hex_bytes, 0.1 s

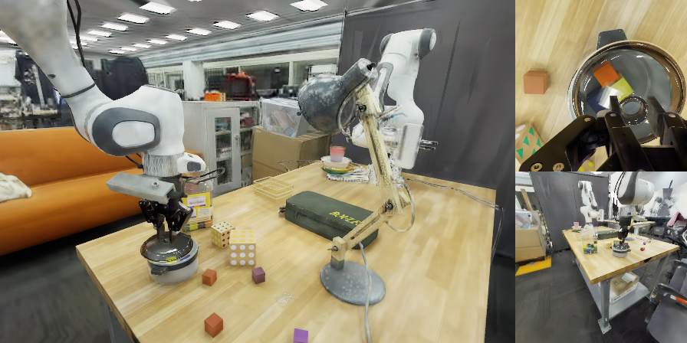R -218 337 547, -7 100 2, -94 -7 32, 30. Camera 440, 0 29 96, 100 -1 0

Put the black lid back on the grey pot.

804800800800800800FFD
